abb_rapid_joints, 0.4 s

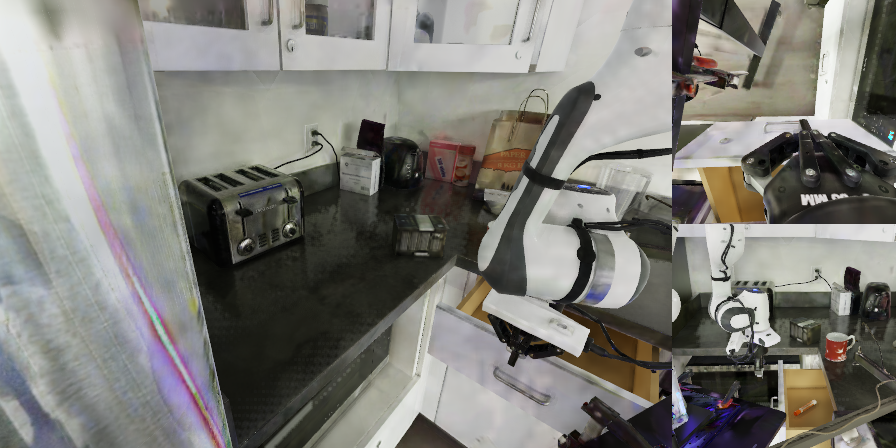R joints -16 22 1 -157 23 181 27, 352 -121 -18, 2 1 -100, 92 40 2, 0. Camera 82 364 478, 82 -35 -45, -39 -92 1
MoveAbsJ [-15.7,22.4,1.5,-156.8,23.1,181.1,27.3], vmax, fine, tool0;
g_MoveTo 0.1;

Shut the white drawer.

MoveAbsJ [-21.9,38.0,8.2,-150.9,27.2,192.1,34.6], vmax, fine, tool0;
g_MoveTo 0.0;
